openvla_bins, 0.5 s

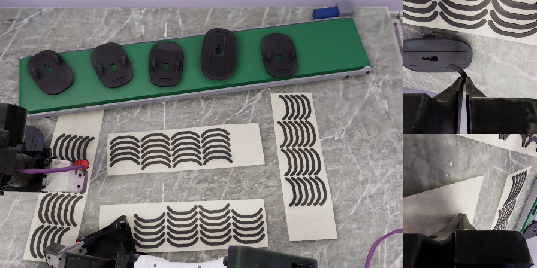R -171 184 840, -34 -30 89, -15 -92 -37, 0. L -354 80 797, -2 19 98, -3 98 -19, 4. Camera 863, 2 -39 -92

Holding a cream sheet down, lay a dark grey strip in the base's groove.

128 128 128 128 128 128 0 106 139 150 131 127 131 0
